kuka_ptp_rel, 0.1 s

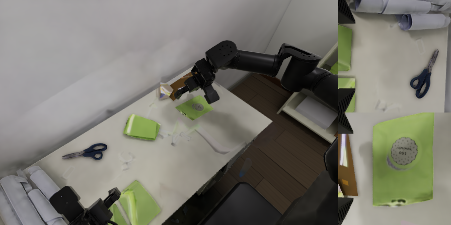R joints -79 -27 79 -56 48 -45 64, 640 -160 34, 40 -6 -92, 15 99 0, 108. L joints 123 83 124 -112 123 51 34, 435 442 99, 44 2 -90, 6 -100 0, 108. Camera 210 320 775, 44 -37 -82, -65 -76 0

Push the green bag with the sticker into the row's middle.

R: PTP_REL {A1 0.37, A2 0.19, A3 0.15, A4 0.30, A5 0.65, A6 0.19, A7 -0.63}
L: GRIP(107.6)
